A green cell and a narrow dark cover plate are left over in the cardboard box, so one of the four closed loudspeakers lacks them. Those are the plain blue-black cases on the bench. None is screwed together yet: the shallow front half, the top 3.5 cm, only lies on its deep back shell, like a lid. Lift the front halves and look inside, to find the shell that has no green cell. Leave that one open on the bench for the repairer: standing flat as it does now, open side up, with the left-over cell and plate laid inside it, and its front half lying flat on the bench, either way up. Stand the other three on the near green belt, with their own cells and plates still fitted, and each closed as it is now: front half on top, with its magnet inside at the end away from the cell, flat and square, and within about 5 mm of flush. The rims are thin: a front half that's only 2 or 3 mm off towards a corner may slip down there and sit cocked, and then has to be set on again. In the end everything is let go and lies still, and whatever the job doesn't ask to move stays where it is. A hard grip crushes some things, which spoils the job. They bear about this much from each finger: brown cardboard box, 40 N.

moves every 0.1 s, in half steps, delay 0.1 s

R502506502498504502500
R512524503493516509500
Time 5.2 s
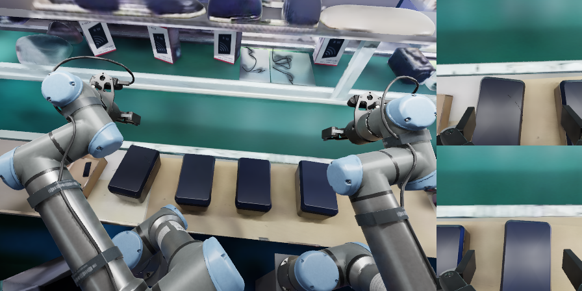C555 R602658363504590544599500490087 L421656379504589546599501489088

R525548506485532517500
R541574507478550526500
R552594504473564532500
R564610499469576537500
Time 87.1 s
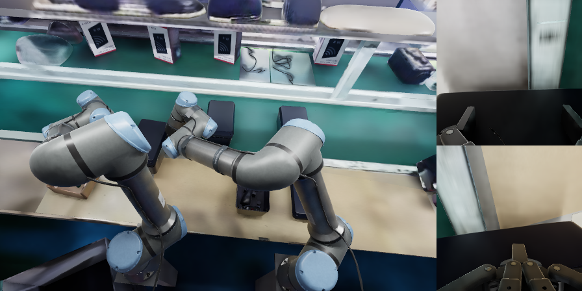C555 R441732404460591489481480404000 L403737411536593494517500598088

R507498532504498500500 L519498533
R507498530 L519500531
R507498532504498500500 L519498531500498498500
R505500532504498500500 L519498531
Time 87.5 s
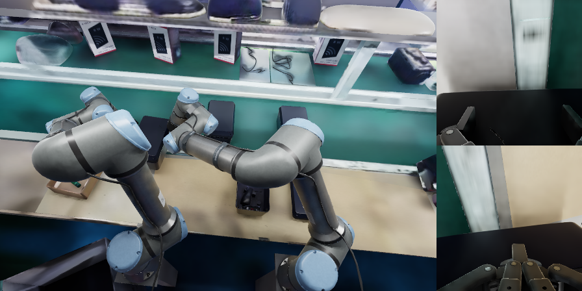C555 R443732410461591490482482403000 L405737416536593494517500599088

R507498532 L519498531
R504500528504498502500 L519498531
R505498530 L518498529
R505500530504498502500 L519498531500498498500
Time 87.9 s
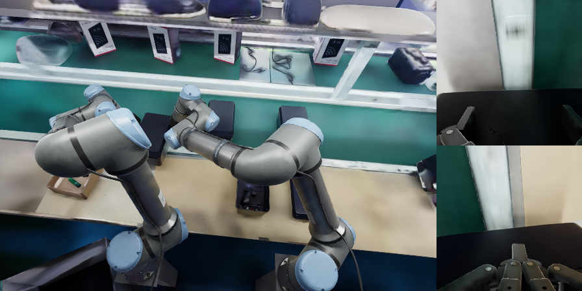C555 R445732416461592492482484403000 L406737421536593494516500599088

R505498532 L519498531
R507498532504498500500 L521498530
R505498530 L519498531
R507500530504498500500 L521498530500498498500
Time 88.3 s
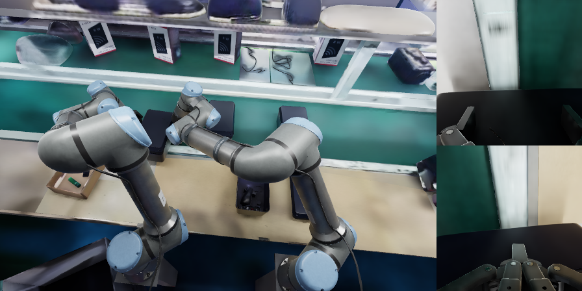C555 R447732421461592493483486402000 L408737426536593494515500599088

R505500532 L519498531
R505498530504498500500 L519498531
R505498530 L519498531
R506500528504498502500 L521498530
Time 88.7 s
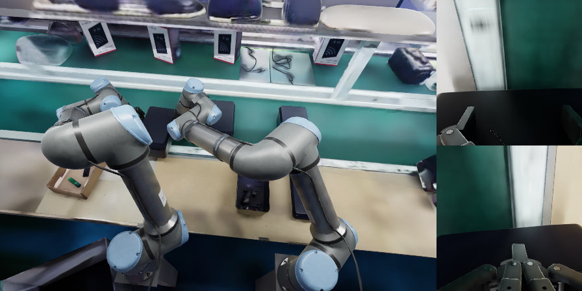C555 R449732427462592495484488402000 L410737432536593495514500599088

R505500530504498502500 L521498530500498498500
R505500530 L519498531
R505498532504496500500 L519498531
R505498530 L521498532
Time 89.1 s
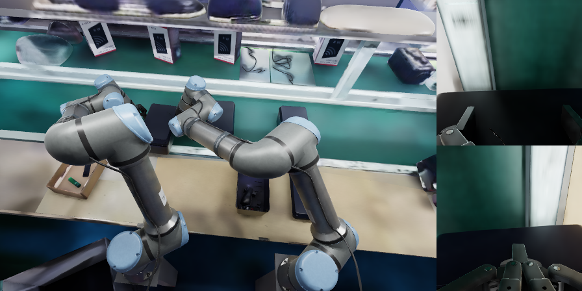C555 R451732433462592497484490402000 L412737437537593495513500599088

R505500530 L521498530
R504500528502498502500 L521498530500498498500
R504500528504498502500 L520498528
R505498530 L521498530
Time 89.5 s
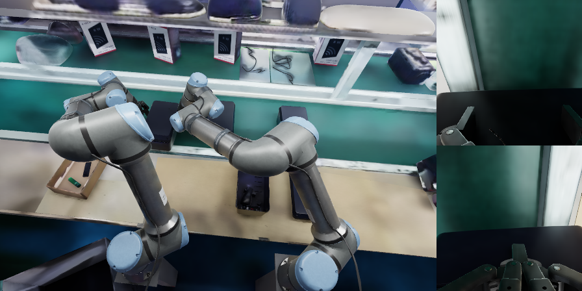C555 R453732438462593497486491401000 L414737442537593495512500599088

R503498530504498500500 L519496533
R505500530 L521496532
R505500530504498500500 L521498530500498498500
R505500530 L521498530
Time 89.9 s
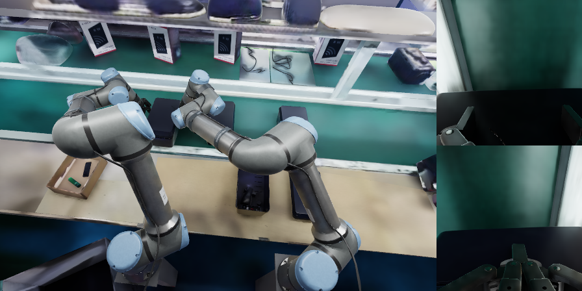C555 R455732444463593499486494401000 L416737448537593495512500599088

R505500530504498502500 L521498530
R504500528 L521496530
R504500528504498502500 L521498530
R502500528 L521498530502498500500
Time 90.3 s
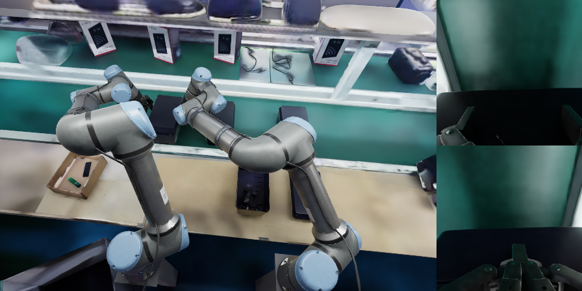C555 R457732449463593501487496401000 L418737453537593496511500599088

R505502530504498500500 L521500530
R504502528 L520500528
R502506526502496500500 L520504528
R502510526 L520508528500500498500
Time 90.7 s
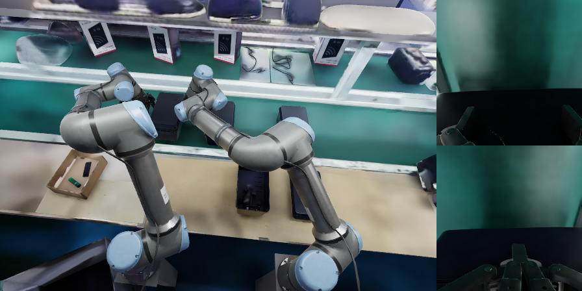C555 R459732455463593502488498401000 L420737458536593497510500600088

R502512526502498502500 L520510526
R502520520504498502500 L520518522
R499524514 L517524517500498498500
R497528512 L515526515
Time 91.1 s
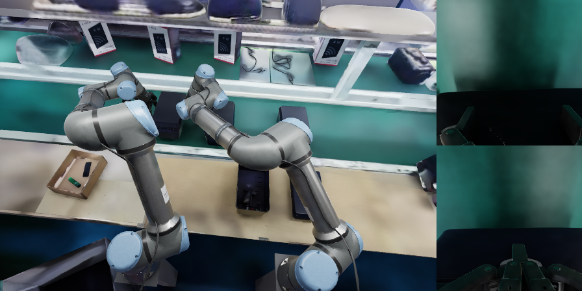C555 R460735459463593503489499401000 L421740462536593497509500600088

R495530506 L513526509
R492532503 L511528507
R492532501 L510530503
R494524499 L512522503
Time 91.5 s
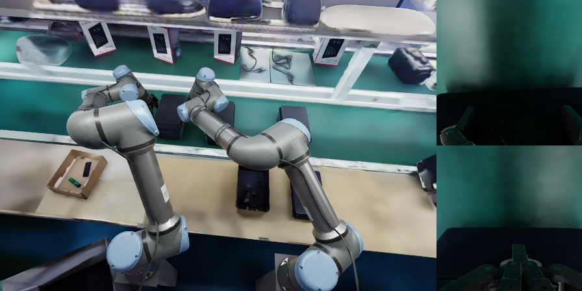C555 R461740461463593504489500401000 L422745463536593497508500600088

R494520497 L512518501
R494518497 L512514501
R494518497 L510514501
R494514499 L508510501
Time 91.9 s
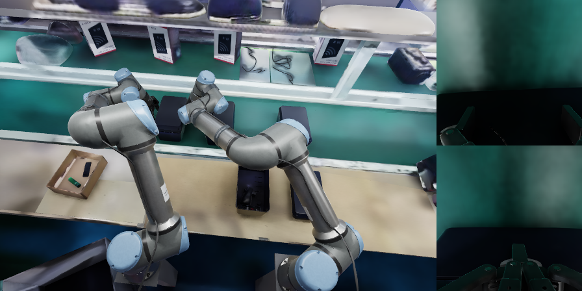C555 R461744461463593504489500401000 L422749464536593497508500600088

R496510498 L506506501
R498510498 L506504499
R502508498 L502504500
R506510497 L498504500
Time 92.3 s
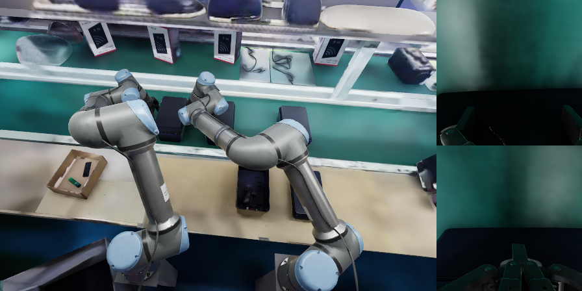C555 R461745461463593504489500401000 L422750464537593497508500600088

R512498497 L490492503
R518484498 L482482504
R522472498 L478472504
R522476498 L480472504
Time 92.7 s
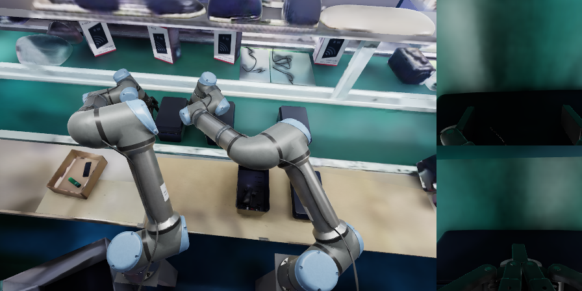C555 R463744460463593504489500401000 L420749464537593496509500600088

R516474499 L486466503
R510470499 L490464503
R506466499 L494460503
R504464500 L494460504
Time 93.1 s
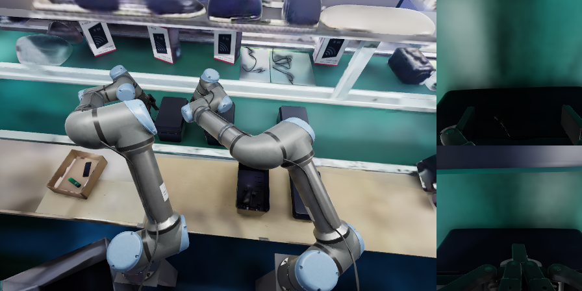C555 R465740460463593504489500401000 L418744464537593496509500600088

R504466500 L496460502
R504464500 L494460503
R504464502 L494462503
R504466502 L494462503
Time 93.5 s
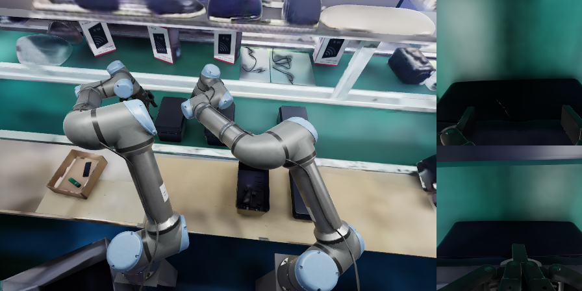C555 R466734460463593504489500401000 L417738464537593496509500600088

R504466502 L496462502
R504466502 L496460502
R504464502 L496460502
R504466500 L494462503
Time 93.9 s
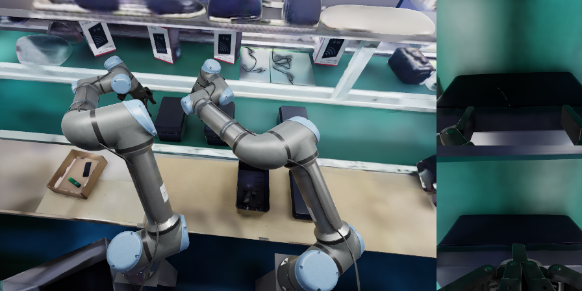C555 R467728460463593504489500401000 L417732464537593496509500600088

R504464500 L494462503
R504464500 L494460503
R504464502 L496460502
R504476500 L498470502
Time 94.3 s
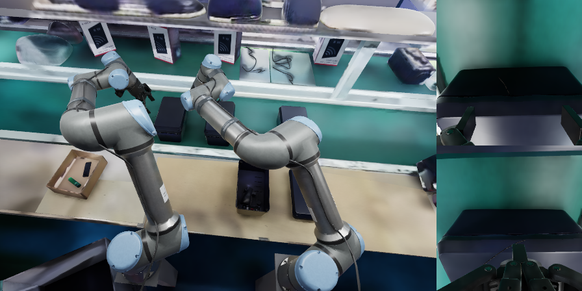C555 R467722460463593504489500401000 L416727464537593496509500600088

R502486502 L498484502
R502496500 L498492500
L498492500
L498494500
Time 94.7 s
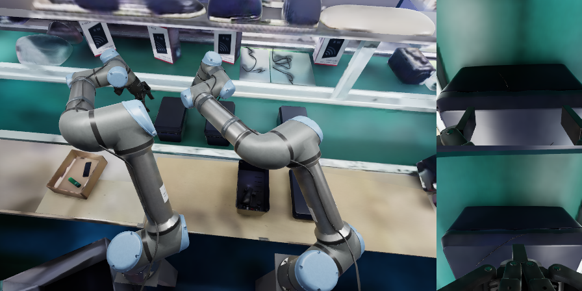C555 R467719460463593504489500401000 L416724464537593497509500600088

L500496502
hold
hold
hold
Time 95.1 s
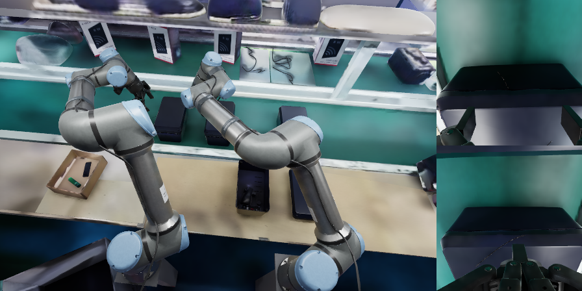C555 R467720460463593504489500401000 L416724464537593497509500600088

hold
R516494501
R564476503
R636450498500500498500
R708426486
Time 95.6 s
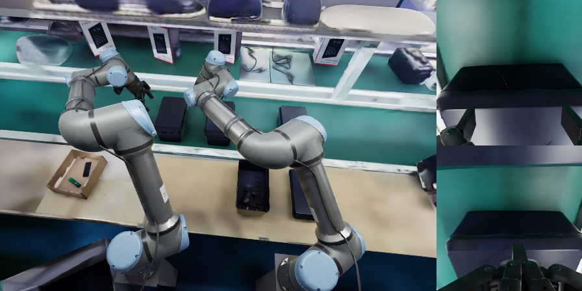C555 R474717460463593504489500401000 L416724464537593497509500600088

R762412462500500496500
R799406428
R700438443
R708442416500500498500
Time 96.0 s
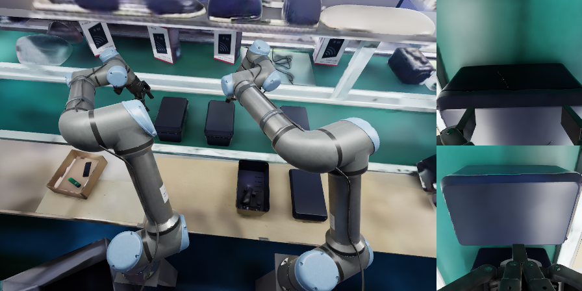C555 R520702452464593504489500401000 L416724464537593497509500600088

R730444378
R705452388
R683462368
R688472331
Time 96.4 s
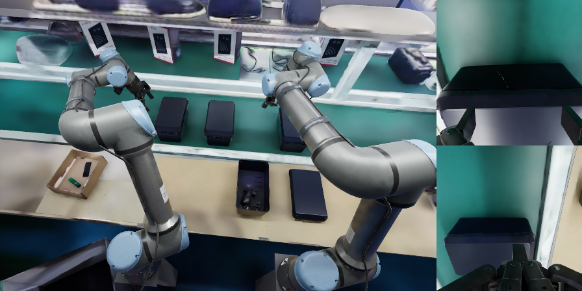C555 R557692434465594504490500401000 L416724464537593497509500600088

R666476349
R633486346
R620498331498500502500
R644502277
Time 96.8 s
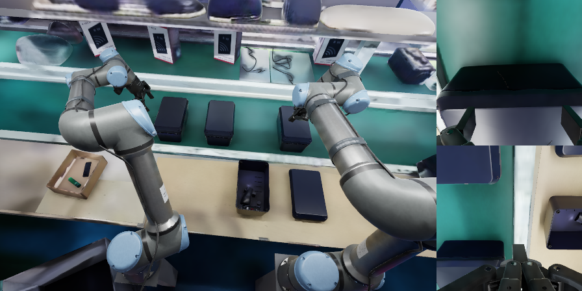C555 R585689406465594504490500401000 L416724464537593497509500600088

R600510313500500504500
R566514354
R536512409
R513506461
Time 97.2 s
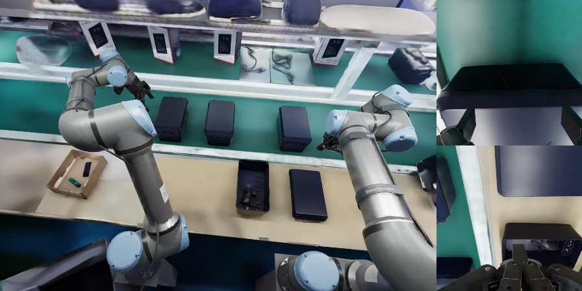C555 R603690373463593504489500401000 L416724464537593497509500600088

R503504492
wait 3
L494500497498498500500
L473502488496488502500
L444504475495476506500
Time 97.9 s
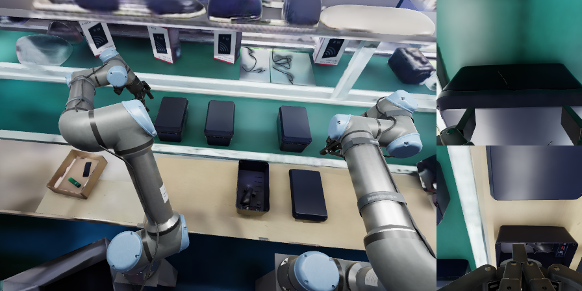C555 R604691370463593504489500401000 L415724464537593497508501600088

L412504459491462509500
L391502443489450513500
L373504429487438513500
L364506413485430517500
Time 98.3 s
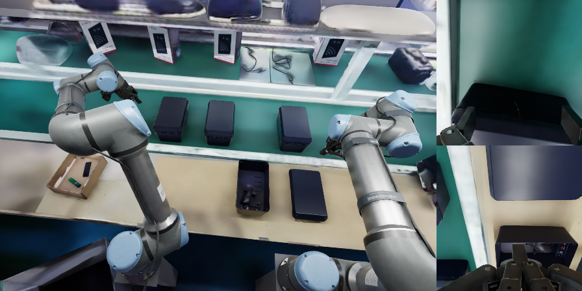C555 R604691370463593504489500401000 L400726456532595499483507598088

L357508400485424517500
L356510384485418517500
L361510371485416517500
L370510365485414517500
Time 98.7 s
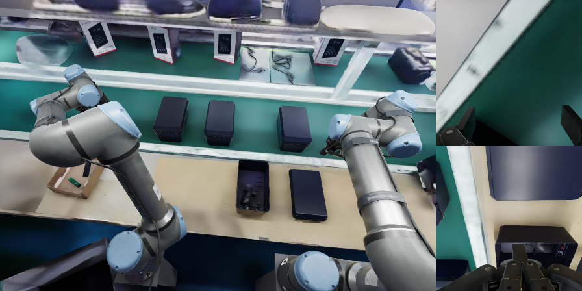C555 R604691370463593504489500401000 L374728437521598503438511577088

L384512361487416517500
L398512360489416515500
L412512365491422515500
L427510374491428515500
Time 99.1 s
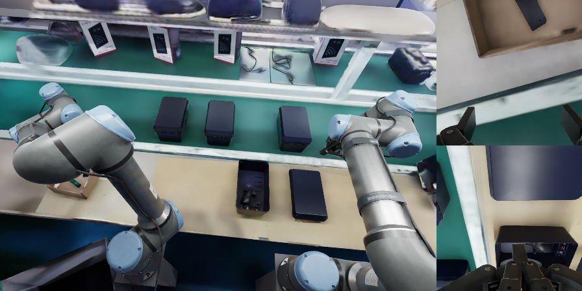C555 R604691370463593504489500401000 L354731412510599503406508534088

L442508389493438513500
L456506405495448510500
L470504430497462508500
L482502455499476506500
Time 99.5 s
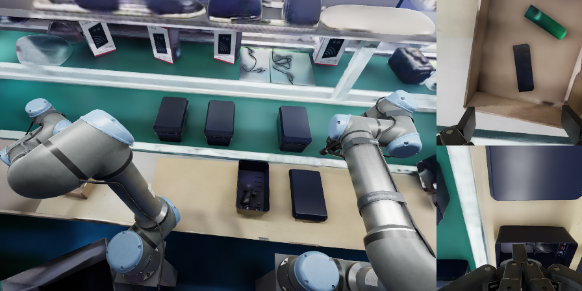C555 R604691370463593504489500401000 L344733393502600500400502496088

L492498481500490502500
L496498494
hold
hold
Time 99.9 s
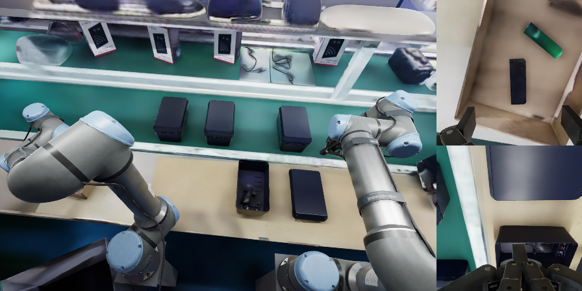C555 R604691370463593504489500401000 L342733389500600500401500489088

hold
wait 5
L498510500500498500460
L494522499500496500460
L492534497500496500460
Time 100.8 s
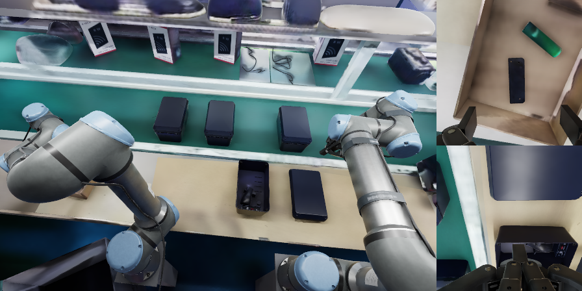C555 R604691370463593504489500401000 L342733389500600500401500489078

L494532495498496500471
L498532496498498498486
L502534498498498498495
L504538498
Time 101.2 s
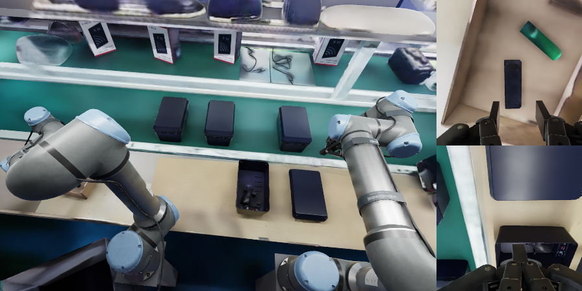C555 R604691370463593504489500401000 L340738388500600500401500486040

L504538498
L502538498
L502538498
L502538498
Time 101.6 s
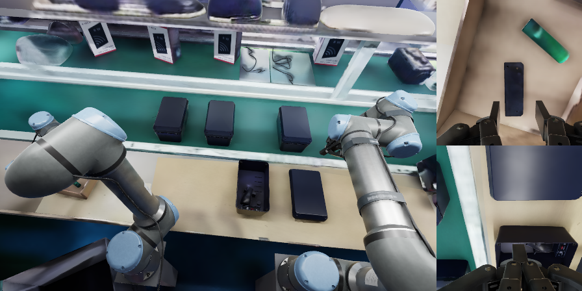C555 R604691370463593504489500401000 L340744388500600500401500486040

L504536498
L504538498
L504538498
L504538498
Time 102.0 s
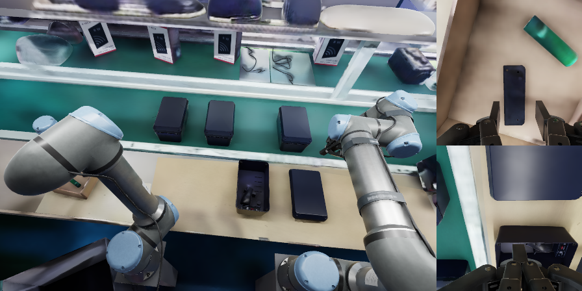C555 R604691370463593504489500401000 L340750388500600500401500486040

L504532498
L504528498
L504520500
L504516500
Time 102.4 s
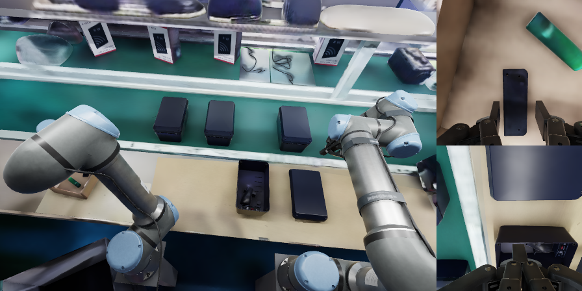C555 R604691370463593504489500401000 L340755388500600500401500486040

L504510498
L504510498
L504508498500500500460
L502506498500500500460
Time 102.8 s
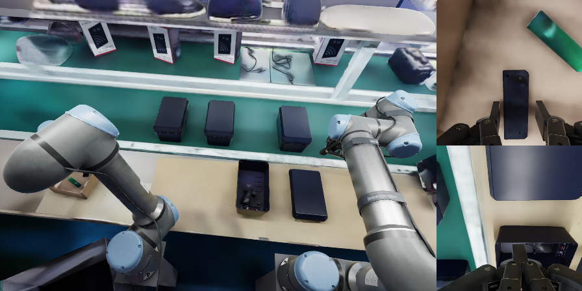C555 R604691370463593504489500401000 L340756388500600500401500486039

L504504498500500500462
L502504498500500498478
L502504498500500498493
hold
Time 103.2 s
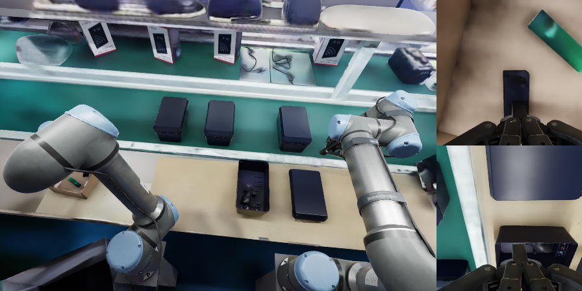C555 R604691370463593504489500401000 L340757388500600500401500486000

L502502498
L502500498
L502496498
L502492498
L502480500
L498468502
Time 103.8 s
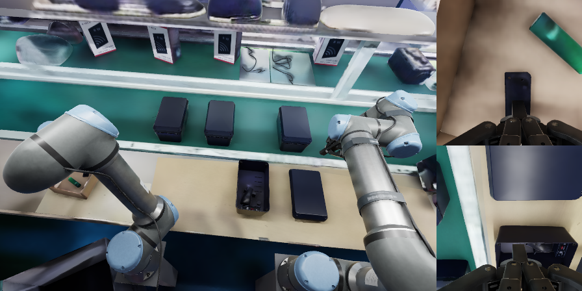C555 R604691370463593504489500401000 L341756388501600500401501486000

L496462502
L498462502
L498462502
L498462502
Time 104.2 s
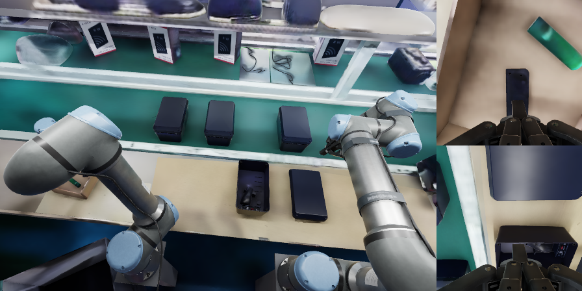C555 R604691370463593504489500401000 L341751388501600500401501486000

L496462502
L496464502
L496462502
L498464502
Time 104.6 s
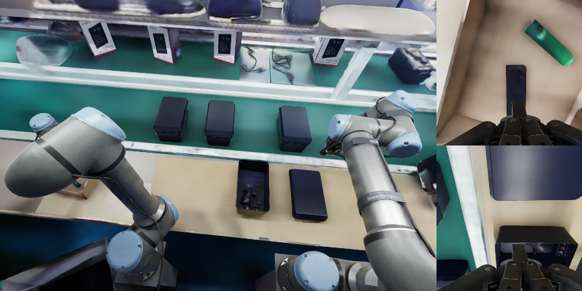C555 R604691370463593504489500401000 L341745388501600500401501486000

L498462502
L498462502
L498462502
L498462502
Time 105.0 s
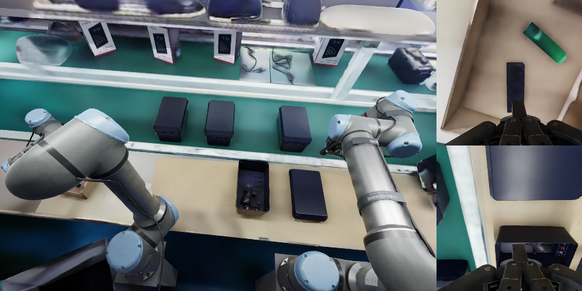C555 R604691370463593504489500401000 L341739388501600500401501486000

L498462502
L498462502
L498464502
L498464502
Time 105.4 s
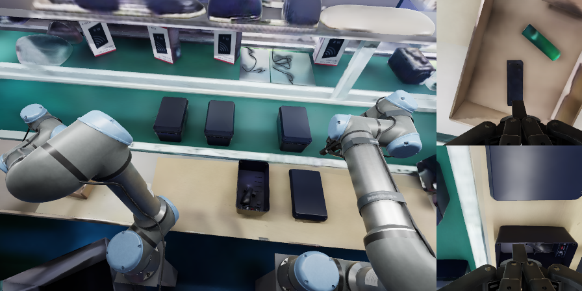C555 R604691370463593504489500401000 L341733388501600500401501486000

L498462502
L498460502
L498468502
L498480502
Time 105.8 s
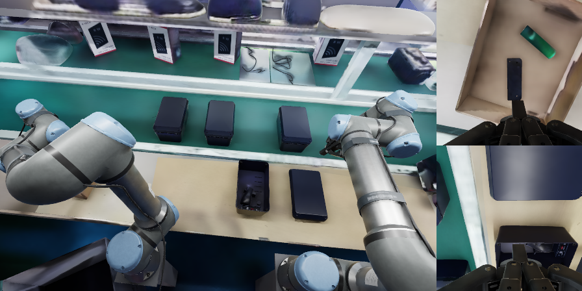C555 R604691370463593504489500401000 L341727388501600500401501486000

L498490502
L498494502
L498494502
L498496502
L498496502
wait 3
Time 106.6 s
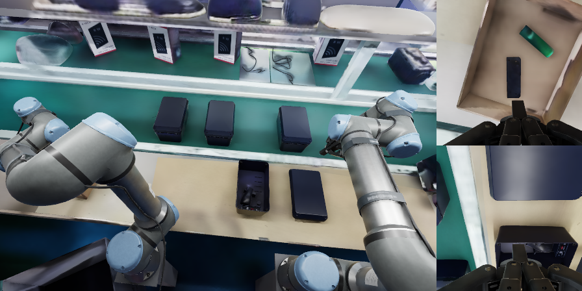C555 R604691370463593504489500401000 L341726388501600500401501486000

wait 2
L500508500500500500540
L500518502500500500540
L502530500498500500538
L502536500498500500525
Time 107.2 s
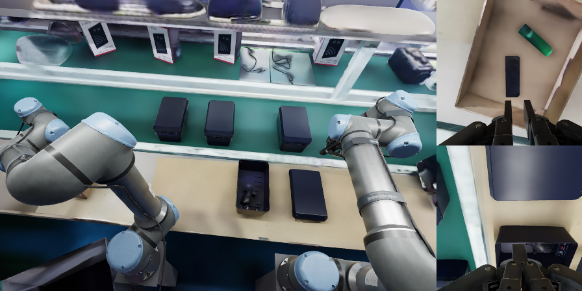C555 R604691370463593504489500401000 L340727389500600501401500486021

L502538498498500500512
L502538498
L502540496
L502538498
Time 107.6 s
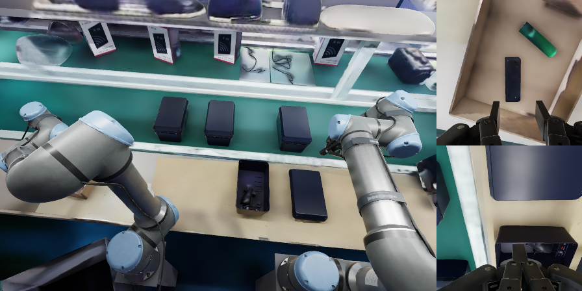C555 R604691370463593504489500401000 L340733389499600500401499486040

L502538498
L502536498
L504538496
L502538496
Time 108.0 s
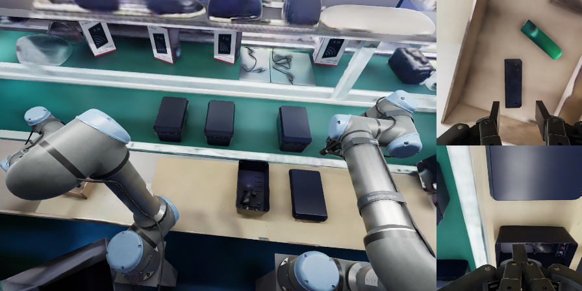C555 R604691370463593504489500401000 L340738389499600500401499486040

L502538498
L502538498
L502538498
L504538496
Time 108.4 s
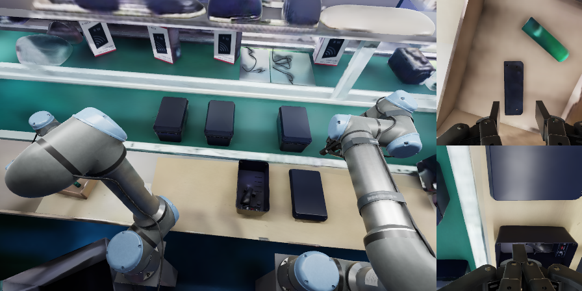C555 R604691370463593504489500401000 L340744389499600500401499486040

L502538498
L504536496
L502538498
L504538496
